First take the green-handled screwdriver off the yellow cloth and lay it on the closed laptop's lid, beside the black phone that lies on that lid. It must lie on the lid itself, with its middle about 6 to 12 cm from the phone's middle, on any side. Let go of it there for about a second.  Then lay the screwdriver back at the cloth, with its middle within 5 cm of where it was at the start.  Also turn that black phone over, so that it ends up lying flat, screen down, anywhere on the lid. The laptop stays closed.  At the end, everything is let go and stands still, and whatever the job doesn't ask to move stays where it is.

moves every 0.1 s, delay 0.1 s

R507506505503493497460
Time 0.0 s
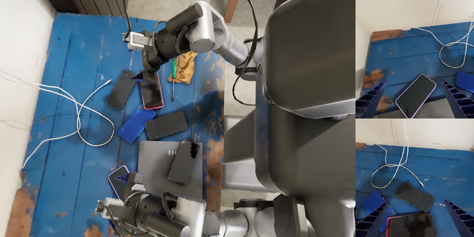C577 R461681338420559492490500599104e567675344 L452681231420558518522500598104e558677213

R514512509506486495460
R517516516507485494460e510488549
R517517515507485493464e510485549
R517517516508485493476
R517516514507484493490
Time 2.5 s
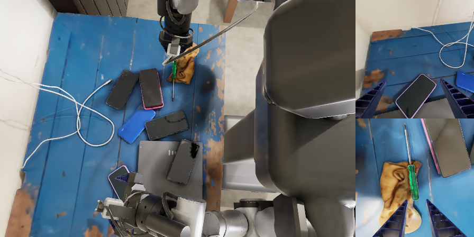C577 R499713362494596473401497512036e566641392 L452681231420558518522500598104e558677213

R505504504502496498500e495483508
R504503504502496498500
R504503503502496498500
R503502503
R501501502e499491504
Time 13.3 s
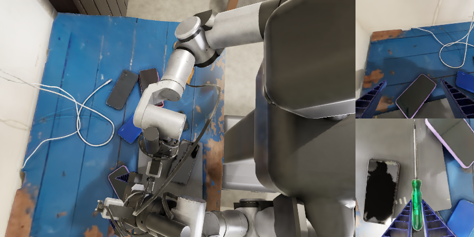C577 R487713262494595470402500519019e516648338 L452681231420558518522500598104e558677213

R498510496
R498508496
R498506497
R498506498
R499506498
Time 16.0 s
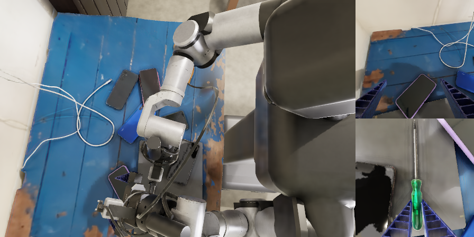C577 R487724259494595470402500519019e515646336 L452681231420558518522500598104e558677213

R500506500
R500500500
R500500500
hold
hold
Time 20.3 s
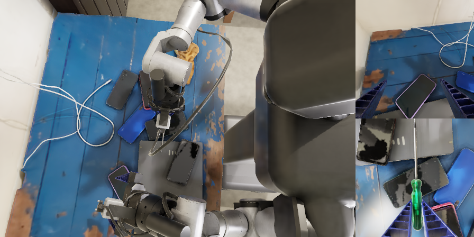C577 R492711303497596471401500512018e528638375 L452681231420558518522500598104e558677213

R504500533501498500490
R504500532
R504500534500499500490
R504500533500499500490
R504500533500499500490
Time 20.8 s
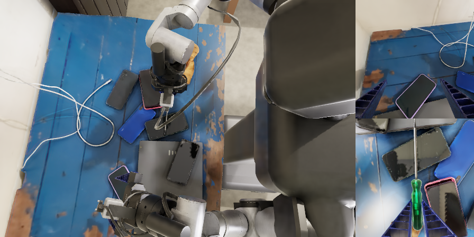C577 R495712320498596472400500508019e537632386 L452681231420558518522500598104e558677213

R504500534500498500490e522491517
R503500534e521492515
R503501534500500500490
R503501536501499500490
R503502534
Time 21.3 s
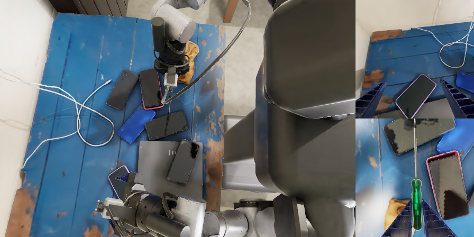C577 R497712338499596472400500504019e547627394 L452681231420558518522500598104e558677213

R502508532500499500490
R503513531
R503514529501500500490
R502509518
R501511509
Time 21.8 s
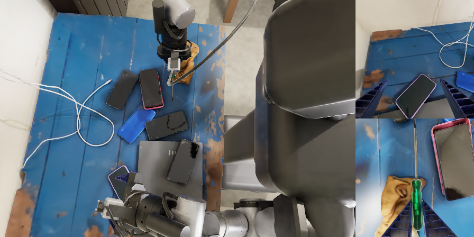C577 R499717351499596472400500502019e553624397 L452681231420558518522500598104e558677213

R500515505
R501516504
R501513503
R500510502
R500508502
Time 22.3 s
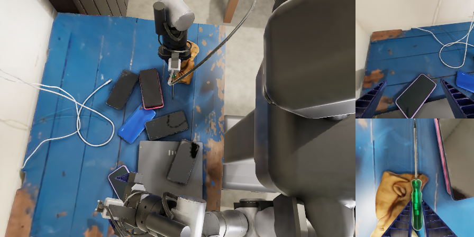C577 R499723353499596472400500503019e553626396 L452681231420558518522500598104e558677213

R500507502
R500507502
R500506502
R500506502
R500505501e496497500
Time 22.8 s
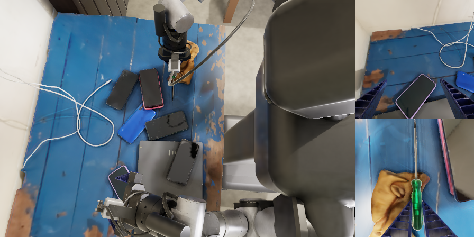C577 R499726354499596472400500503019e553627396 L452681231420558518522500598104e558677213

R501503501e496496500
hold
hold
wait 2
R499500500500500500514
R499500500500500500512
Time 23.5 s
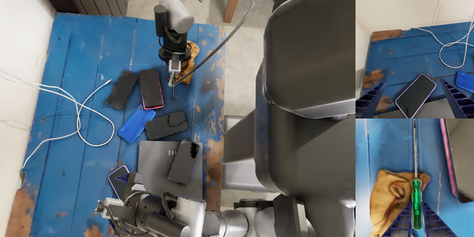C577 R499727354499596472400500503020e552627396 L452681231420558518522500598104e558677213

R500500500500500500510
hold
hold
hold
R500485499
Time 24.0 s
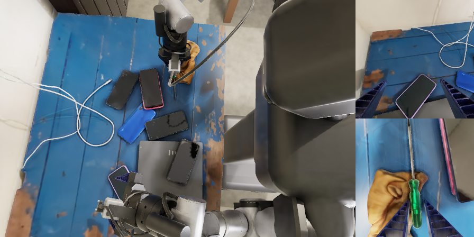C577 R499727354499596472400500503029e552625396 L452681231420558518522500598104e558677213

R500470498
R499460486499501501500
R503458473498503501500
R504473465497503501500
R505489464497502502500
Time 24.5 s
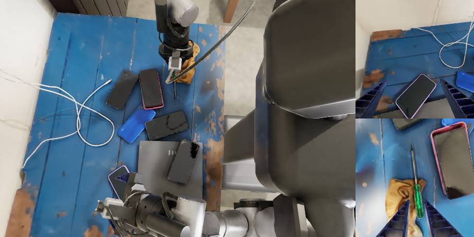C577 R500711345498595470400500508029e553620397 L452681231420558518522500598104e558677213

R507495463497503501500
R504497477
R503499478498501501500
R504501471498503501500
R507500462497502500500
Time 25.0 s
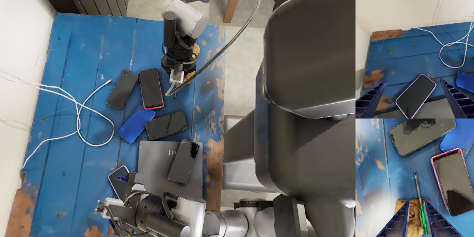C577 R503710330495594467401499514029e550624396 L452681231420558518522500598104e558677213

R505499477
R504499478498502501500e498515494
R504501471498504501500e496521490
R508501462496503501500
R505500478
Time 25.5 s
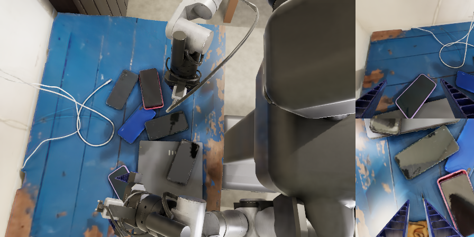C577 R505711315491593463402499520029e546633391 L452681231420558518522500598104e558677213

R505499478498501500500
R504500470498503500500
R507500462497503501500
R504500478
R505500478498501500500
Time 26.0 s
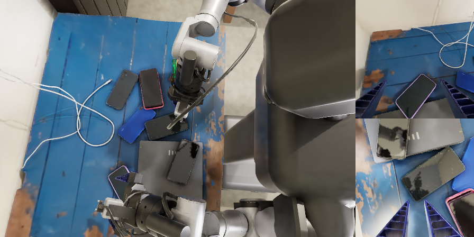C577 R507711302490591460403499524029e542642384 L452681231420558518522500598104e558677213

R504500471498504501500
R507500464497504501500
R505500478
R504500478498501500500e499517484
R504501470497503501500e498522476
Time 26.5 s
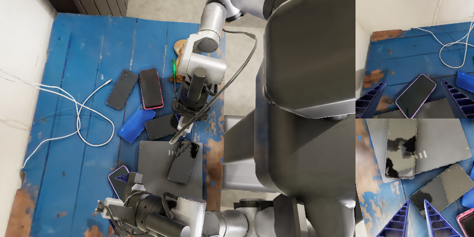C577 R509711289486590458404499529029e539650376 L452681231420558518522500598104e558677213

R506501466497504500500
R505502480
R503500483499501500500
R502501484498502501500
R502500484498502501500
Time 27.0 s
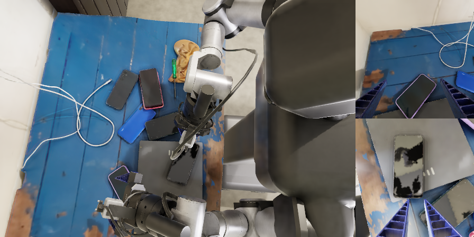C577 R511711276483588455406499534029e538657366 L452681231420558518522500598104e558677213

R503501487
R502501489500501500500
R500501492
R500500494499501500500
R500500495
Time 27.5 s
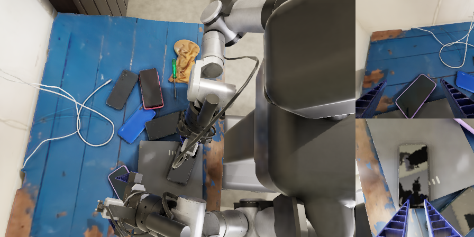C577 R512712271483587454406500535029e537659361 L452681231420558518522500598104e558677213

R501500494
R501501494500501500500
R500501495
R499500497
hold
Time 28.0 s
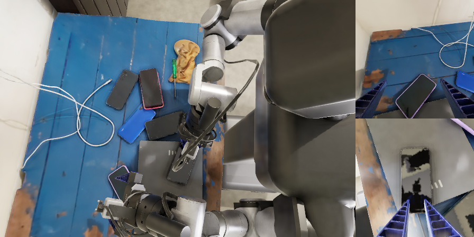C577 R513712268482587454407500536029e537660359 L452681231420558518522500598104e558677213

Re503503499
Re504503499
hold
hold
hold
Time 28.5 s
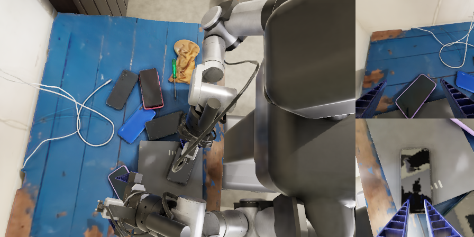C577 R512712268482587454407500536029e538661359 L452681231420558518522500598104e558677213

R499502499500501500540
R499504497500500500540
R500505497499500500540
R500505497499500500537
R500506497500500500524
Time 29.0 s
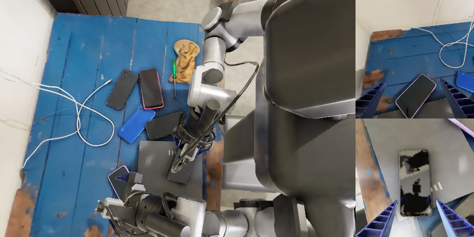C577 R512713267482586453407500537088e538662358 L452681231420558518522500598104e558677213

R500506497500500500510
R500505497
R500505497
R500505496
R500505497
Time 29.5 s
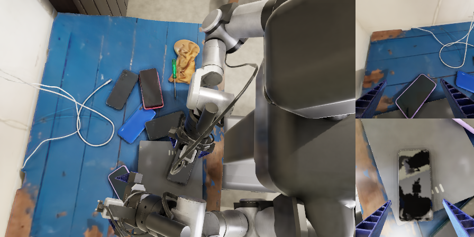C577 R511716265481586453407500537097e539662357 L452681231420558518522500598104e558677213

R500506497
R500506497
R501506498
R500506498
R500506498
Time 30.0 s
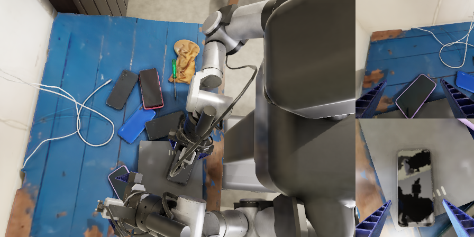C577 R510719264481586453407500537097e539663356 L452681231420558518522500598104e558677213

R500506498
R501506498
R501506497
R501506497
R500505498
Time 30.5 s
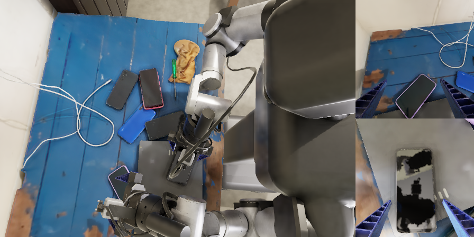C577 R510722263481586453407500537097e540664355 L452681231420558518522500598104e558677213

R500505499
R501506498
R501507498
R501506499
R501506499
